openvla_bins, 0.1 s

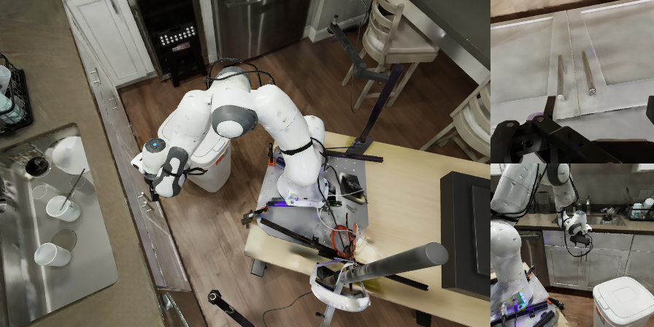R -413 123 1262, -29 54 79, 29 83 -47, 88. Camera 1046, 0 -44 -90

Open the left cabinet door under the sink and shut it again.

129 132 135 129 124 126 255
